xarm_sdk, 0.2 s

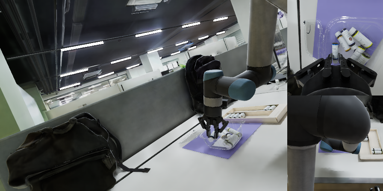R 560 32 49, 33 8 -94, -91 -23 -34, 21. Camera 71 598 381, 86 -51 -5, -49 -79 -37
arm.set_servo_cartesian([559.7, 31.9, 48.7, -160.1, 0.0, -75.8])
arm.set_gripper_position(214)

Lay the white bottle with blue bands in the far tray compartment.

arm.set_servo_cartesian([558.9, 27.2, 109.4, -160.0, -0.1, -75.8])
arm.set_gripper_position(1)
